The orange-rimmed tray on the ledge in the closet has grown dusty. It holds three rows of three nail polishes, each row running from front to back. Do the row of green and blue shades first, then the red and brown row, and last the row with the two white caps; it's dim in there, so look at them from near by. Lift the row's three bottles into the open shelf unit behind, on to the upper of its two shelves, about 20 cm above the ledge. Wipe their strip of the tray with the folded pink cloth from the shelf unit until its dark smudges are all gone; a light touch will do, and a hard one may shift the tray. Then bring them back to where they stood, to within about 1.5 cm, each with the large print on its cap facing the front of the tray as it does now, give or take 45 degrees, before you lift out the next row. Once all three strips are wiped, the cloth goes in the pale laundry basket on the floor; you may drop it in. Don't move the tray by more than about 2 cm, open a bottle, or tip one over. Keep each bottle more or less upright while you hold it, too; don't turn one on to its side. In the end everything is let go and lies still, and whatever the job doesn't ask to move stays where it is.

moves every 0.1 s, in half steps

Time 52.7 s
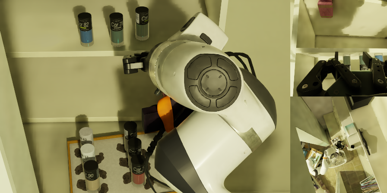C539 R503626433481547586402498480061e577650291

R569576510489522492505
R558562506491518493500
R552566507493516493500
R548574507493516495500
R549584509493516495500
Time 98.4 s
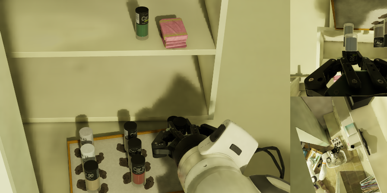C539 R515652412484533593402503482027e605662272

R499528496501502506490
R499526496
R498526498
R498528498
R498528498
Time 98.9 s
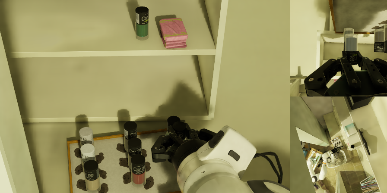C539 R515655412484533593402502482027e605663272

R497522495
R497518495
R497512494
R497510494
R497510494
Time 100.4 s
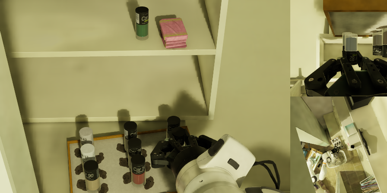C539 R514657412484532593401500483027e605662271

hold
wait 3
R500506502
R500514502
R498520502
R498522502
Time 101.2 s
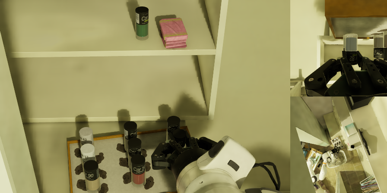C539 R515659412484533593401500483027e605662271

R498516500
R496508497
R494502497
R495500495
R495500495500498500521
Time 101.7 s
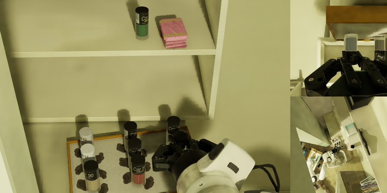C539 R515661412484532593401500483027e605663271

R495502495500498500521
R496500497500498500521
R498500498500498500513
hold
hold
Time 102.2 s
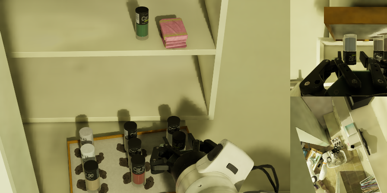C539 R514661412484532593401500483047e605663271

hold
hold
hold
hold
hold
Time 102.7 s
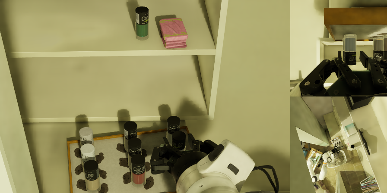C539 R514661412484532593402500483047e606663271

hold
R500486498
R501472494
R502444488
R504422482
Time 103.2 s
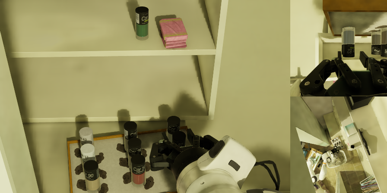C539 R513655410482530594402500481047e606663271

R503398494
R499384510494504499500
R486384542494504497500
R468388568495502495500
R455394591495502495500
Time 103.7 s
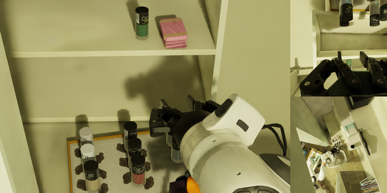C539 R512634413479529593402499478047e601658274

R450394602493502495500
R453396609492502497500
R456396613494504497500
R470422603495504495500
R480450586495506495500
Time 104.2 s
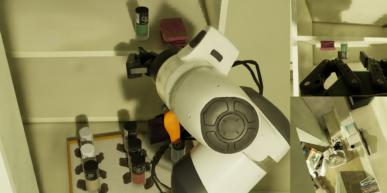C539 R502617429476530592403499475047e584654289

R490470569495508495500
R499482554494508497500
R502488543494506497500
R504490533494506497500
R502492529494506497500
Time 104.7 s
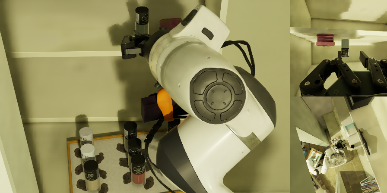C539 R501614437477530593403499476047e576653294

R500494528494506497500
R498496528494504497500
R498498528494504497500
R499498524494504497500
R500498518494504497500
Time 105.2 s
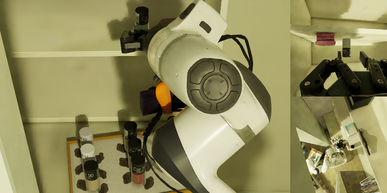C539 R500614440477530592403499476047e572653296

R500498512496504497500
R501498508496504497500
R501500508496504497500
R501500506496504497500
R499498506496504497500
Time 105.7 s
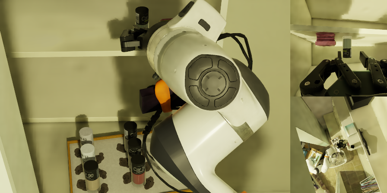C539 R500614441478531592403500477047e571652296

R499496504
hold
hold
R500506500
R500508500
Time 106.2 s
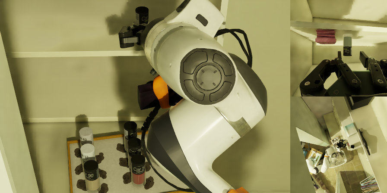C539 R500613442480532593402501478047e569650296

R500508500
R498506498
R498504498
R498504498
R498504498
R498504498
R498502498
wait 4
R497502510
